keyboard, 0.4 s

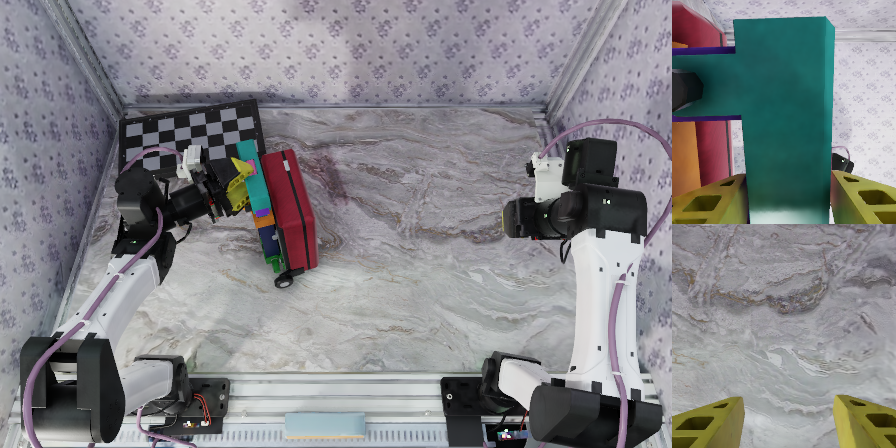R 330 697 413, -1 88 47, 100 0 2, 45. L -154 671 485, 87 2 50, 1 -100 4, 38. Camera 953, 0 86 50, 100 0 0

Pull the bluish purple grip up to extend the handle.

R> x1 L> r7 x16
